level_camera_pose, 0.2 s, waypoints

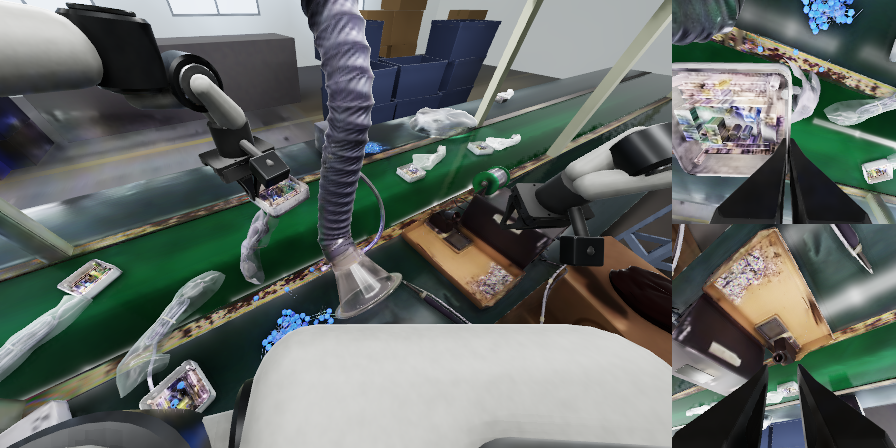R 355 303 291, 0 96 29, -100 0 2, 26. L -159 255 322, 0 100 -2, -66 -2 -75, 2. Base. Camera 529, 0 72 69, 100 -1 0
R589576323500596529400500502026 L460564330500600498434498425002 B500500500

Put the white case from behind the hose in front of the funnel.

L463561317500600499415500447000
